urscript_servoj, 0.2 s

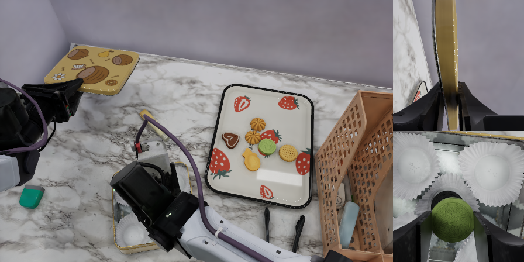R joints 62 120 90 -21 23 26, 285 129 73, 60 33 -73, 47 -88 -1, 45. L joints 15 94 45 38 15 -88, 471 358 190, 98 1 -20, 20 1 98, 12. Camera 49 -7 752, 53 10 -84, 19 -98 0
servoj([1.0794, 2.0971, 1.5632, -0.3606, 0.3964, 0.4572]) # right
rq_move(121) # right
servoj([0.2702, 1.6381, 0.7818, 0.6592, 0.2573, -1.5412]) # left
rq_move(219) # left

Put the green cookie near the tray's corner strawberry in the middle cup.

servoj([1.0940, 2.0938, 1.5857, -0.3520, 0.4313, 0.4706]) # right
rq_move(155) # right
rq_move(255) # left
